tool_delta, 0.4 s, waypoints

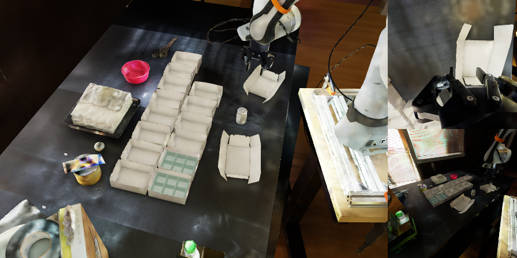R 252 843 1045, 1 100 0, 85 0 -53, 57. Camera 916, 0 76 65, 100 0 0

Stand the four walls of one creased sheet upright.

R506493516500500501499
